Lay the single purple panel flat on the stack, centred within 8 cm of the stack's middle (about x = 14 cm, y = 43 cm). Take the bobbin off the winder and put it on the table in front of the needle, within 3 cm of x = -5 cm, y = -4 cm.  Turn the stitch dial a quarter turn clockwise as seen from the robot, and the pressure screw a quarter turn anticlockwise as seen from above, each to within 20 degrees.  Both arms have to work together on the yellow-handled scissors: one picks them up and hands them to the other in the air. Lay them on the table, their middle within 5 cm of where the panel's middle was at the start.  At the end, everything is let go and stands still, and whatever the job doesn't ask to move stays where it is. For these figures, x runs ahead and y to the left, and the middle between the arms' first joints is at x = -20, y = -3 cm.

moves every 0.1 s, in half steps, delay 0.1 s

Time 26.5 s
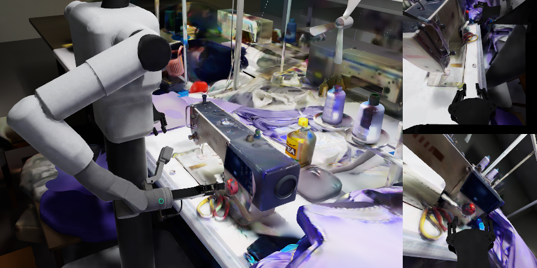C528 R514663480591513539536429439072e413587442 L463668572546561435418500442029e379572640

R552506525e540528467
R543502526
R531502520
R516500509502500499466
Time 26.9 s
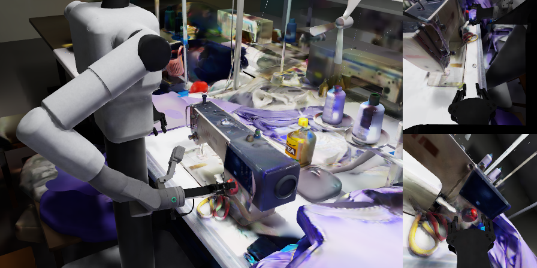C528 R522664484591513539536429439072e418591438 L463668572546561435418500442029e379572640

R507498503502500499466e515500482
R502500499500500500478e513496481
R500502500498500501488
R500502500498500501488
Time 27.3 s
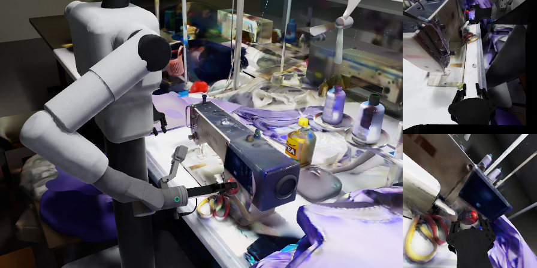C528 R524664485591512539535429439050e420592436 L463668572546561435418500442029e379572640

R500500500500500500488
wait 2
R500500500501500502490
R500500500509500506490
R500502500517500510490
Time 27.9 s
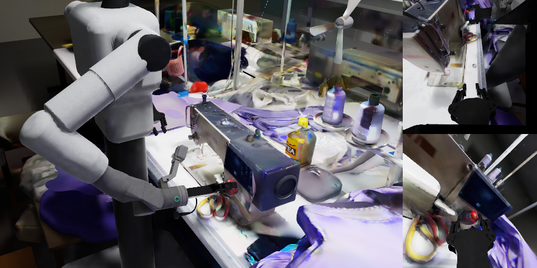C528 R524664485591512539536431438050e421592436 L463668572546561435418500442029e379572640

R500502500525498514490
R500502500530498518490
R500502500538500522490
R498502501542500525490
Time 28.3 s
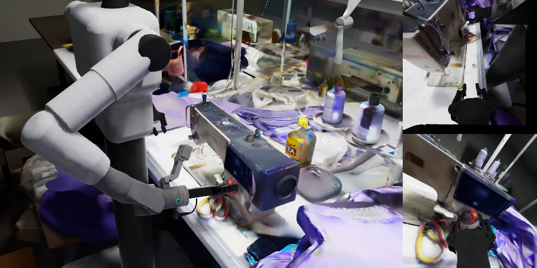C528 R524664485590514542543450425050e423591432 L463668572546561435418500442029e379572640

R500502503543500526490
R500502503544498528490
R498502501543498526490
R500502503543498526490
